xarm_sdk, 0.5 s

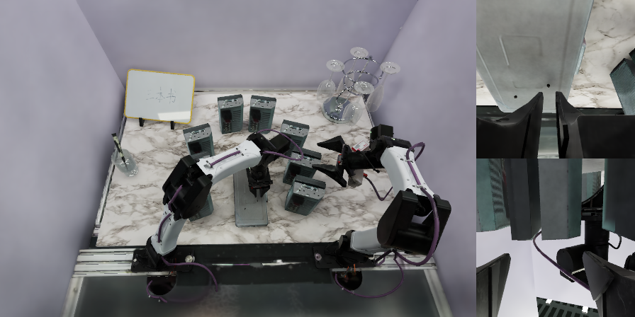R 286 -222 194, 28 74 -61, -94 35 0, 86. L 210 -22 76, 0 -2 -100, 10 -99 2, 17. Camera -146 61 940, 50 -1 -87, -2 -100 1
right.set_servo_cartesian([286.0, -221.5, 193.8, 179.8, 52.1, -110.7])
right.set_gripper_position(805)
left.set_servo_cartesian([210.3, -21.9, 76.0, 179.1, 0.1, 6.0])
left.set_gripper_position(156)

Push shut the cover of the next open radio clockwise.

right.set_servo_cartesian([285.7, -222.2, 191.2, 178.6, 51.6, -112.0])
left.set_servo_cartesian([209.6, -19.6, 76.1, 179.6, 0.1, 6.0])
left.set_gripper_position(159)
